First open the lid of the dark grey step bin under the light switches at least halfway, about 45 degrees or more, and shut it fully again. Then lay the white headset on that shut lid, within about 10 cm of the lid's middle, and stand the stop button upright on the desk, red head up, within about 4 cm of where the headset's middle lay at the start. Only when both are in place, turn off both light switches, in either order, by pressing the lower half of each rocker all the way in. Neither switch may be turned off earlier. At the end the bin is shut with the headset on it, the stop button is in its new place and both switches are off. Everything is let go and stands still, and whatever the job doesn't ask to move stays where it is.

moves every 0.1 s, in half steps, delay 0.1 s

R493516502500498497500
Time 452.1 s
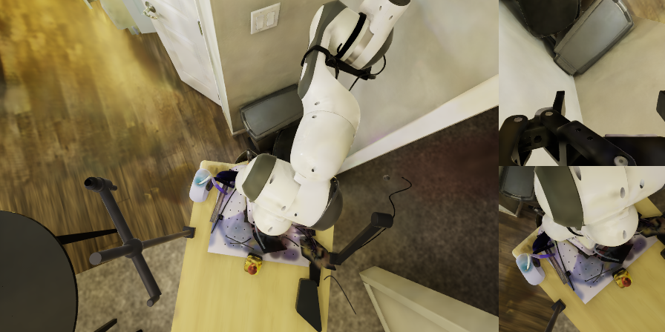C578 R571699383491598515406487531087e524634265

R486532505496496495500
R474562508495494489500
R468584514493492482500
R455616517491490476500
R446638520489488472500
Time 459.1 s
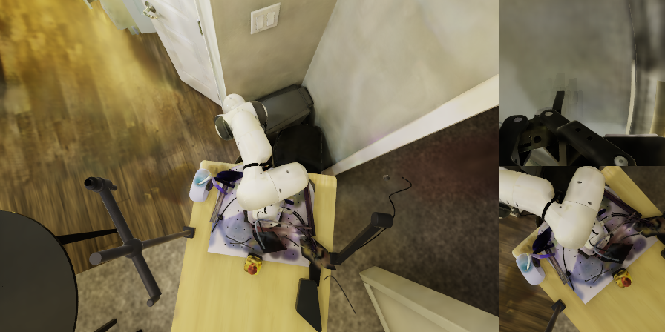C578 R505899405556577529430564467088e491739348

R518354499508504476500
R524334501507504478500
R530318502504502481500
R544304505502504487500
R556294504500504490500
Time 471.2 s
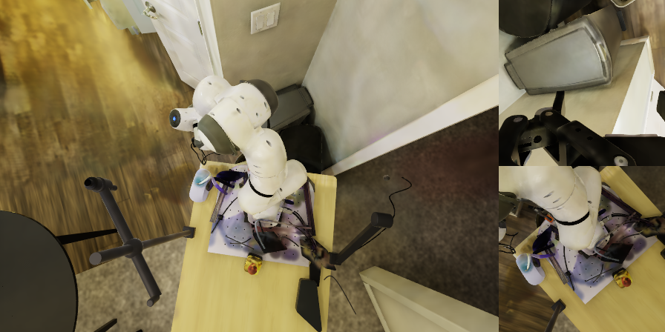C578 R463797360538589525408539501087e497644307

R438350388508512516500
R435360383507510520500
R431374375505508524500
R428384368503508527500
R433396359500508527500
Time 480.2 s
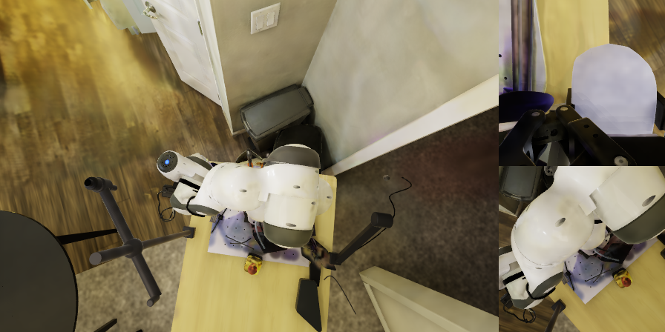C578 R441774300502600499402502519068e522634266

R493498686503480500490
R501510684501478498490
R508520685501478498490
R526538681501476496490
R541550677502476497490
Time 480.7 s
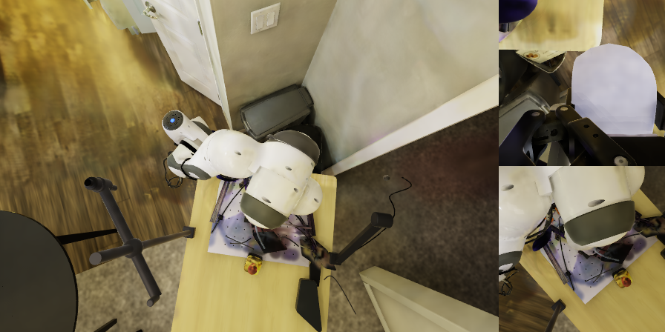C578 R445773334501600500400502506068e515633277

R560568665502476497490
R574580656502476497490
R590594638504476495490
R602602625504476495490
R610608610504476495490
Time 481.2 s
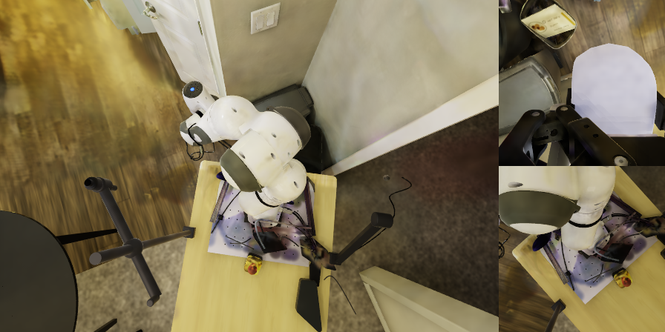C578 R463784361503600500400503494068e509636295

R617610601502476494490
R619612595502478494490
R620612593504478495490
R620614593504478495490
R620616593504476495490
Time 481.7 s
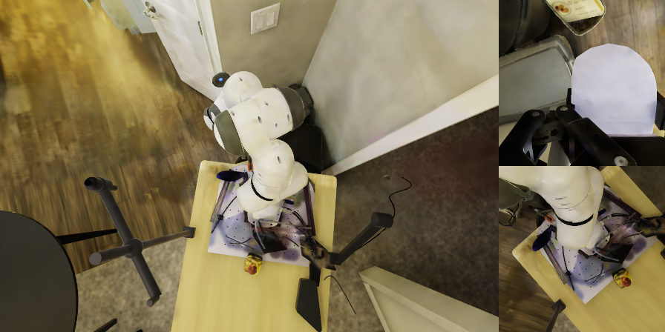C578 R485799376507600500401507484068e507643312

R619618592504476495490
R617620591504476495490
R615626590502478497490e533602631
R612630587502478497490e544612626
R609638585504478498490
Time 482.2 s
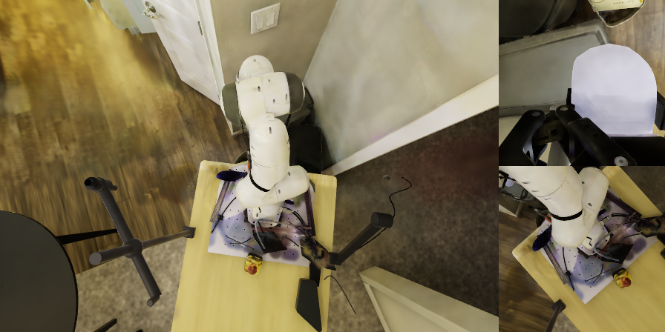C578 R511816393511599501404511473068e511656332

R604644581504478498490
R596656575504478501490
R588666569504480501490
R572680560504482501490
R558694550503482502490
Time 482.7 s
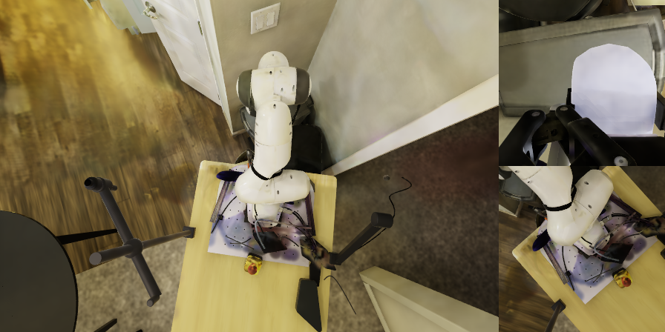C578 R535841407514599502408514464068e521680350

R537700537505484504490
R524702528505486504490
R510682520506488505490
R502662514506490505490
R495626511506492505490
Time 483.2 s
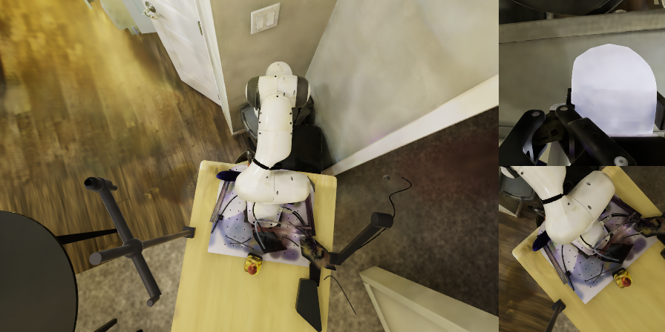C578 R543867412515599503410515460068e525703357

R491598506505492506490
R486574502507494508490
R484562495505494506490
R480558490504496508490
R478556486504496508490
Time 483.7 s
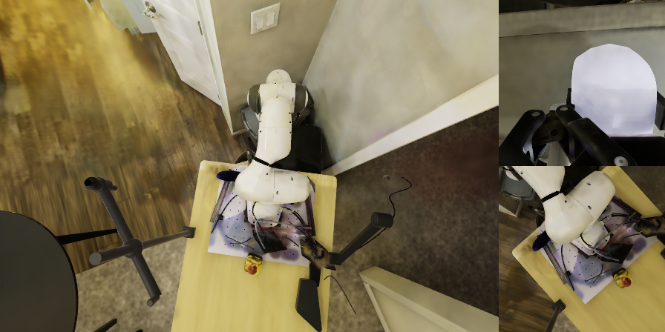C578 R544877415516599504411516458068e527716358

R477558483504496508490
R477558481504496508490
R478550479502498507490
R478542479502498507490
R478536479502498507490
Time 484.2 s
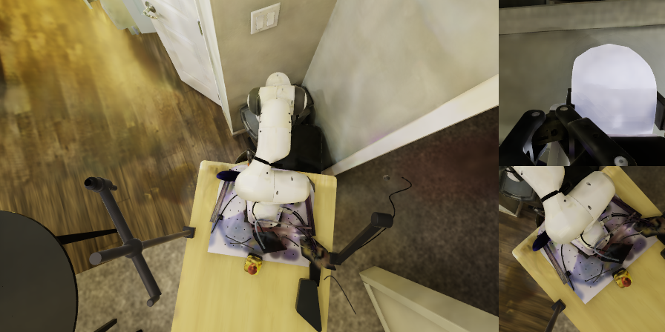C578 R544881415516599505411516458068e527720358

R478532479502498507490
R478530479501498508490
R480526480502498507490
R487518488502500507490
R495510494
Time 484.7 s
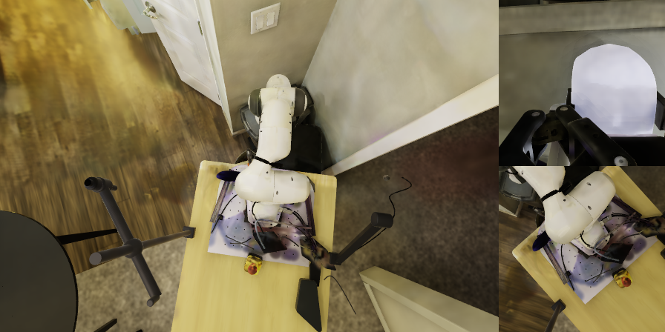C578 R542884413513599506411514457068e528722358

R495506494
R495506494
R495506494
R495506494
R495506494
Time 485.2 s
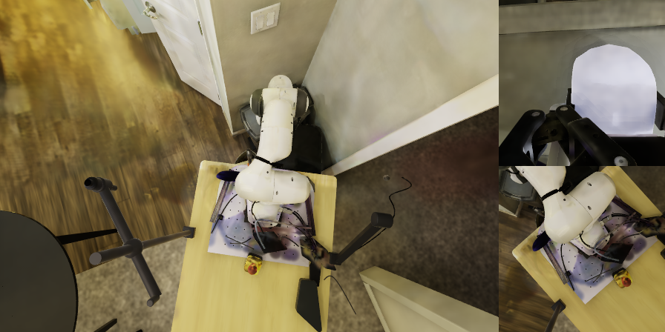C578 R542884413512599506411514457068e529723358

R496504495
R498502496498500499519
R501500498498498499519
R501498498498498499519
R504496501498500499512
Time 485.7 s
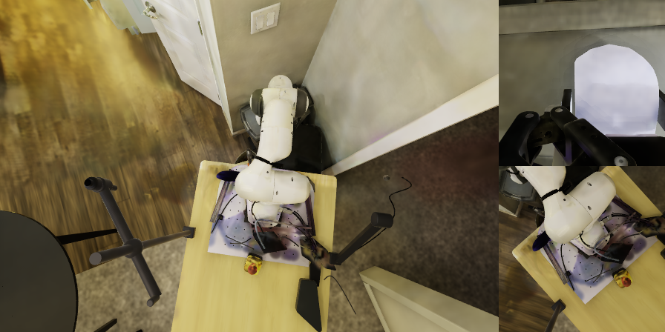C578 R541885413512599506411513457086e529723358

R508474503
R508456503
R503420502
R502386497
R498354489
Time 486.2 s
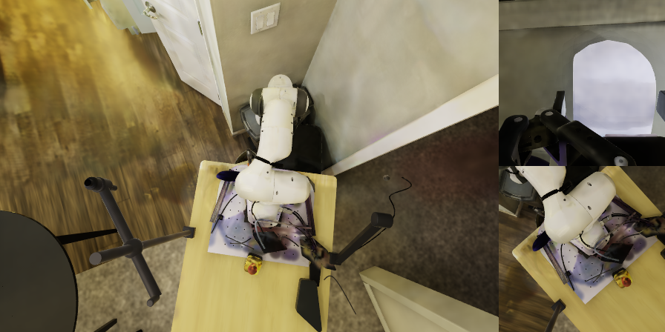C578 R541879415511599507411513457087e529716358

R494336481
R485330469497498498500
R476330458495496496500
R461336442495494496500
R448340432495492496500
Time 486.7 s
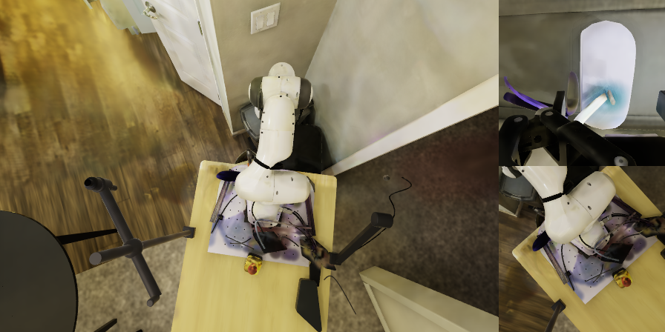C578 R537857416511599509412514455087e525697356

R420344416496484495500
R398346405499480494500
R376350392501474496500
R362354384502472494500
R359356381504470495500
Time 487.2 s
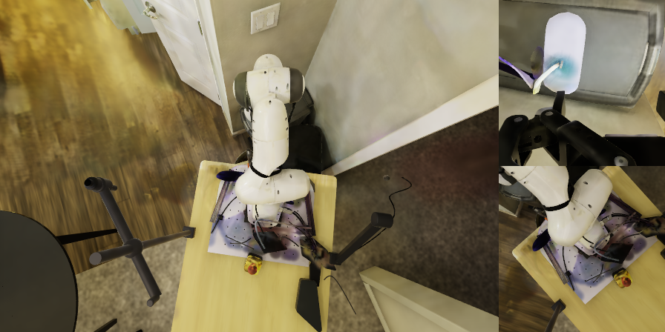C578 R511834402510599512421515441087e510673344

R359358384504470495500
R364358385504470495500
R367360387505470496500
R375362383504470495500
R381364375502470494500
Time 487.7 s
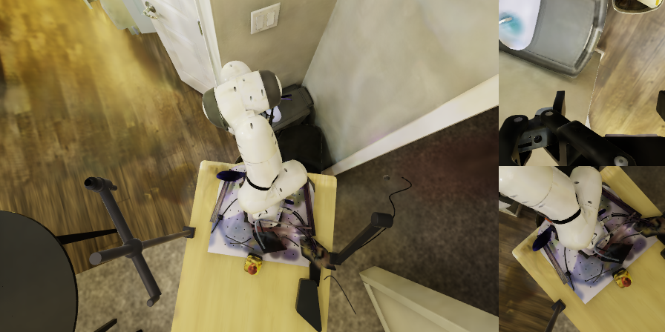C578 R479813384507598518437518425087e496654324

R389364367500468493500
R397364363499468492500
R409366354497466490500
R418368345495464489500
R433372331494464488500
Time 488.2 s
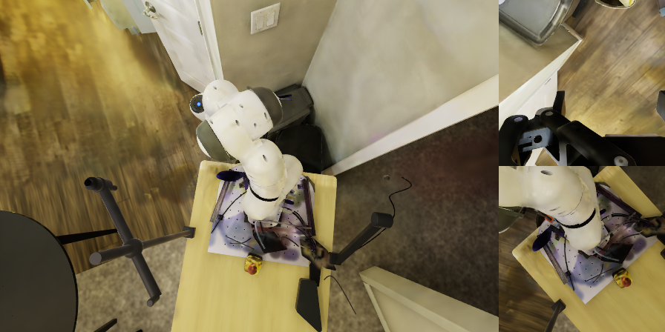C578 R454793361506598520458521412087e500640300

R445378321491462488500
R465386308488460486500
R482394301483460485500
R499402296480458483500
R511406292480458483500
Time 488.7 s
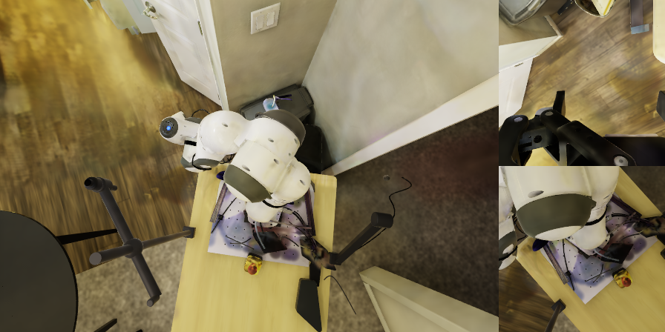C578 R442777330510598517480518404087e513634283

R522412291477456483500
R531418289477454483500
R552428290477448483500
R570436293478444486500
R603452303479438487500
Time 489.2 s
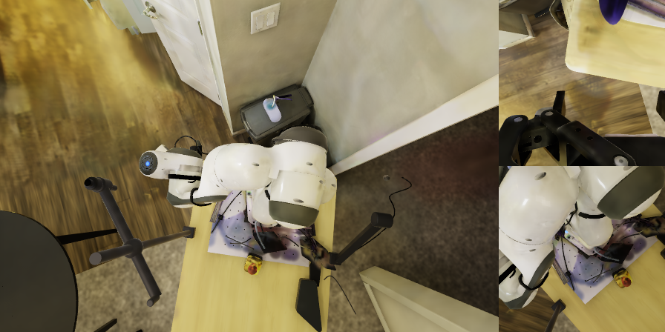C578 R442763292516598511512509401087e532634274

R629464314480434490500
R647476330482432494500
R655486343484432495500
R643496362488440496500
R629506379491448496500
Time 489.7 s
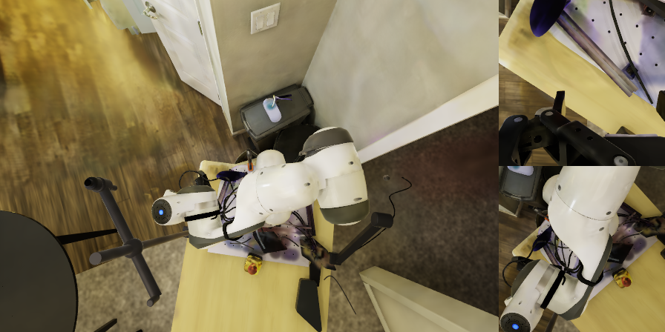C578 R462759259517598512551502414087e552639277

R609518389494456495500
R598526393496460492500
R589534392500464490500
R583538390504468488500
R578542384504470488500
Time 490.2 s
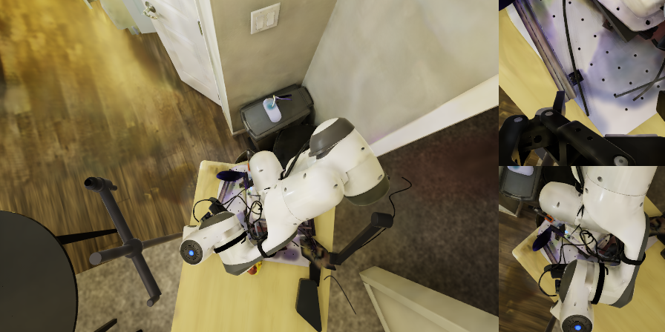C578 R478763239513597519573504431087e557641283

R576544380505472486500
R575544374506474485500
R576546372507474483500
R579546372507474480500
R578548374509474482500
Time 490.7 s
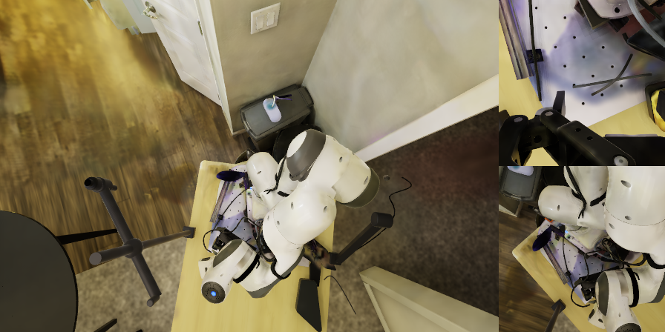C578 R490771216510596527586505450087e541636274

R576546377510474483500
R572546379512472484500
R570544385512474484500
R565544391512476484500
R554538413509482484500
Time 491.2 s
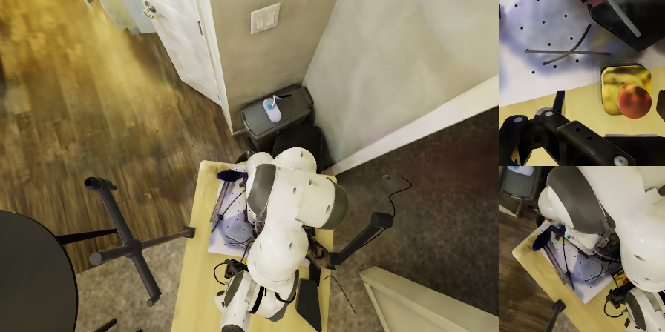C578 R501778195508593535594504468087e521635259

R543532435508488486500
R529520464508494489500
R518510486508498493500
R513502499506498495500
R508496509507498498500
